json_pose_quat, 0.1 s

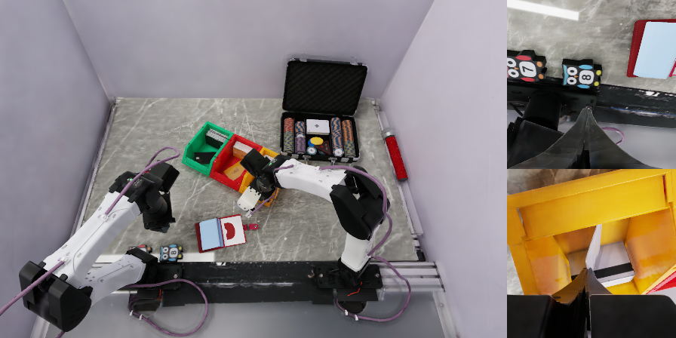R 308 -66 67, 29 7 -95, 55 81 22, 0. L 117 245 137, 15 4 -99, 20 -98 -1, 0. Camera -178 11 960, 51 -3 -86, -1 -100 2
{"right": {"position": [0.308, -0.066, 0.067], "rotation": [0.130, 0.302, 0.941, 0.077], "gripper": 0.000}, "left": {"position": [0.117, 0.245, 0.137], "rotation": [0.013, -0.992, -0.101, -0.075], "gripper": 0.000}}

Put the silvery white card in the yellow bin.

{"right": {"position": [0.307, -0.065, 0.069], "rotation": [0.125, 0.299, 0.943, 0.076], "gripper": 0.034}, "left": {"position": [0.118, 0.245, 0.137], "rotation": [0.013, -0.992, -0.102, -0.075], "gripper": 0.041}}
